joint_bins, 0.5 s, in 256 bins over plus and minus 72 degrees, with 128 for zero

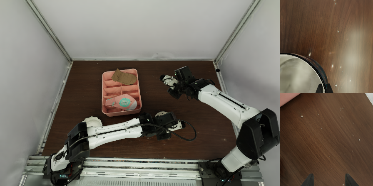R joints 29 105 79 -32 0 -29, 411 -177 133, 48 26 -84, 77 -58 26, 45. L joints -71 134 114 -42 1 10, 180 -142 88, 13 -47 -87, -98 -17 -6, 6. Camera 2 -19 820, 48 3 -88, 2 -100 -2

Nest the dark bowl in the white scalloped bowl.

128 128 128 128 128 128 123 128 127 127 128 128 127 1
